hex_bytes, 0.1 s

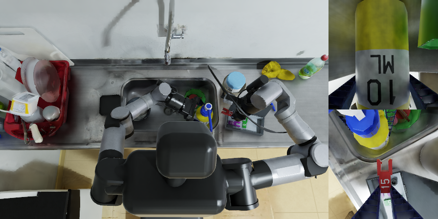R 337 1008 328, -24 97 5, 45 6 89, 19. L 215 1105 350, 84 45 -29, 33 0 94, 88. Camera 1218, 0 94 33, 100 0 0

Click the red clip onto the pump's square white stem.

8A981A7EE83880768EFFF80080080080080080089A
